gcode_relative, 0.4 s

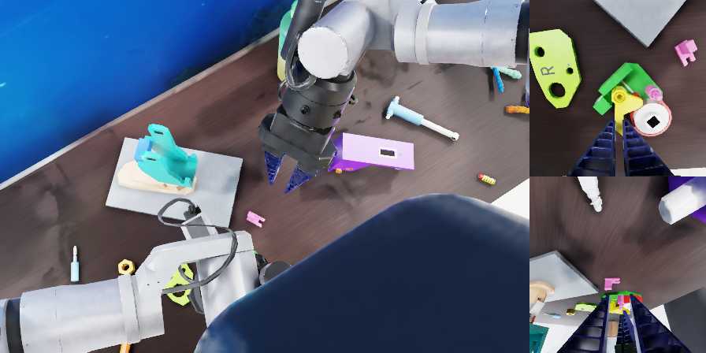R 322 -140 69, -20 40 -89, -87 -49 -2, 28. L 229 13 36, 17 -1 -99, -4 -100 0, 11. Camera 136 6 878, 25 -15 -96, -52 -85 0

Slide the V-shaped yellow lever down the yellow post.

T1 G91 G1 X0.0 Y0.0 Z0.0 A0.0 B0.0 C0.0 S28.5
T2 G91 G1 X0.2 Y-0.3 Z-5.4 A0.0 B0.0 C0.0 S0.0
